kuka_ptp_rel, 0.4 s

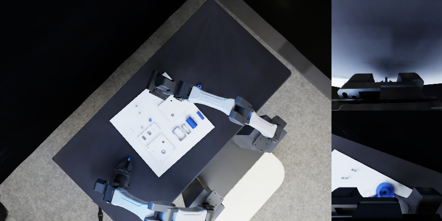R joints 19 144 127 -35 0 0, 566 -55 40, 57 20 -79, 33 -94 0, 50. L joints 25 137 104 -59 32 -88, 453 322 20, 19 -49 -85, 92 40 -3, 19. Camera 402 99 1428, 5 -6 -100, -75 -66 0

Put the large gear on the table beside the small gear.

R: PTP_REL {A1 0.01, A2 0.41, A3 -0.22, A4 0.64, A5 0.01, A6 0.01}
R: GRIP(50.1)
L: GRIP(27.5)
